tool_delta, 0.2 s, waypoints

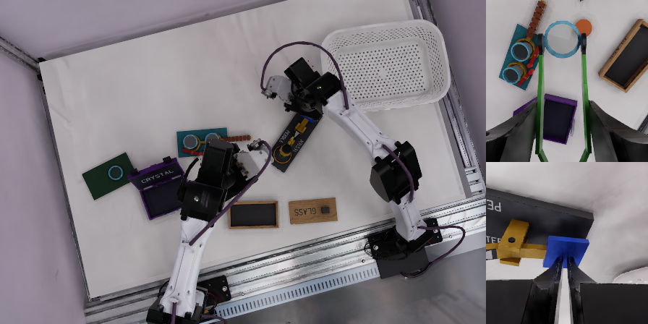R 190 1268 253, -13 99 4, 34 1 94, 0. L -35 1099 72, 33 89 32, 54 10 -83, 50. Camera 1322, 0 100 9, 100 0 0

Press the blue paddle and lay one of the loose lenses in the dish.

R505502502500503499500 L513518561496498506490
